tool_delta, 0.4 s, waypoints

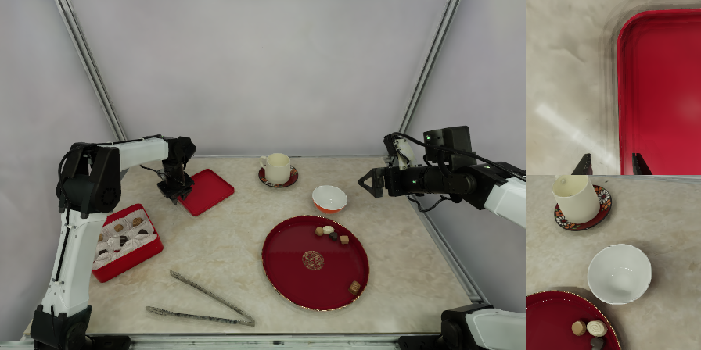R 293 429 489, -37 62 69, 92 17 34, 90. L -300 634 624, -14 98 12, 72 2 69, 27. Camera 666, 0 64 77, 100 1 0

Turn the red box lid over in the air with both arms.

R500499499500499500500 L500503514498502499499
